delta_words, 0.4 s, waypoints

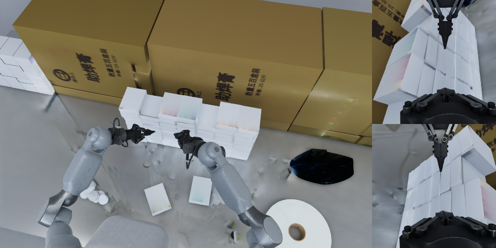R -66 1214 674, -51 60 62, 8 -68 73, 2. L -170 1220 692, 75 52 41, -7 68 -73, 2. Camera 1511, -1 86 52, 100 1 0

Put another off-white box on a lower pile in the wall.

R left 6 down 89 near 98 tipnear 3 ccw 9 tipright 4 open 1 L left 26 down 83 near 137 tipnear 3 ccw 11 tipright 1 open 1
